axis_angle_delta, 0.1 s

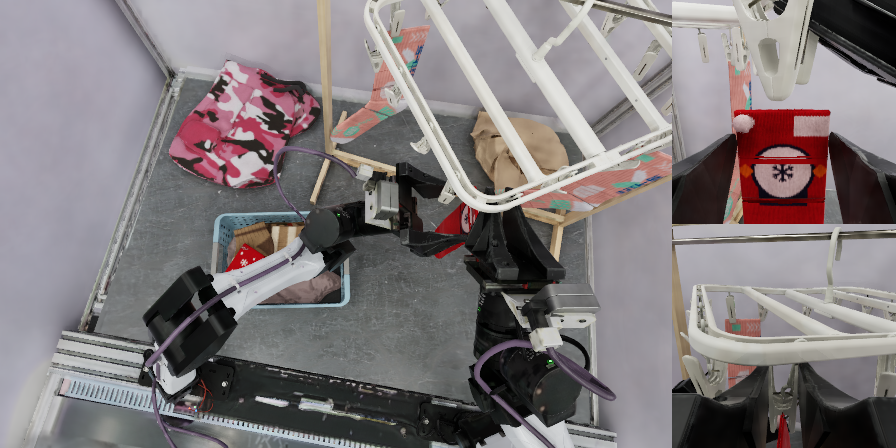R 332 -172 448, 84 15 52, 17 -98 1, 19. L 344 -159 357, 12 -85 52, -99 -14 0, 67. Camera 149 0 858, 28 5 -96, 17 -99 0

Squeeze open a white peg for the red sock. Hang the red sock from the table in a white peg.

right position: 0.0 0.0 0.0; gripper: 0.6
left position: 1.0 -0.2 0.5; rotation: -0.10 -0.03 0.99 2.0; gripper: 5.5
